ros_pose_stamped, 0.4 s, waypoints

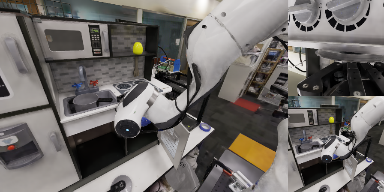R 647 138 542, 80 -56 -21, 57 82 0, 4. Camera 154 464 859, 66 -58 -48, -64 -77 5
pose: {position: {x: 0.6468, y: 0.1377, z: 0.5425}, orientation: {x: 0.231, y: 0.742, z: -0.188, w: 0.601}}
gripper: {position: 0.0035}

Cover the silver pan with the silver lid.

pose: {position: {x: 0.6462, y: 0.1376, z: 0.5677}, orientation: {x: 0.230, y: 0.742, z: -0.189, w: 0.601}}
gripper: {position: 0.0000}
